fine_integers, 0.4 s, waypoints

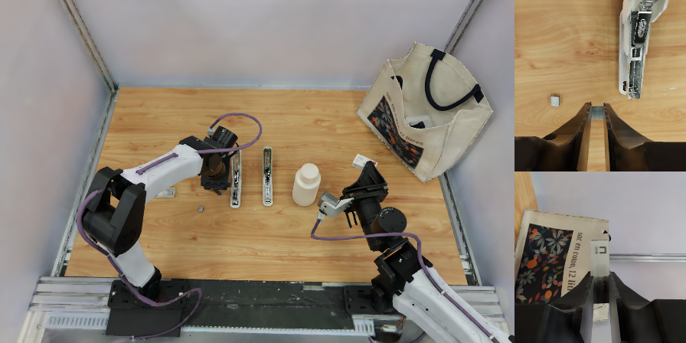R 269 -245 235, 97 22 -1, 1 0 100, 15. L 290 136 77, 32 -4 -95, -6 -100 3, 12. Camera -174 10 970, 50 2 -86, 2 -100 -1
26918,-24464,23456,11012,13770,13731,1481,28973,13649,7681,30650,-780,5015,1157

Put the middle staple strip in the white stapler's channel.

26917,-24464,23437,11016,13778,13725,1166,28972,10930,8454,30963,-295,5204,856
